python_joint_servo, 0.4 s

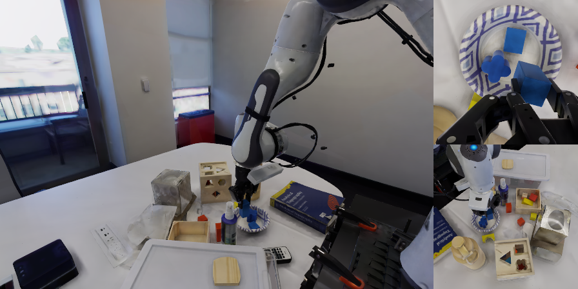R joints -2 38 -3 -130 7 168 0, 504 -51 101, -1 1 -100, 23 97 1, 35. Camera 153 514 590, 61 -71 -36, -76 -65 -1
arm.servo_j([-0.039, 0.659, -0.047, -2.275, 0.123, 2.934, 0.001])
arm.gripper.move(0.035)

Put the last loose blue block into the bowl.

arm.servo_j([-0.056, 0.783, -0.029, -2.211, 0.119, 3.010, -0.010])
arm.gripper.move(0.000)
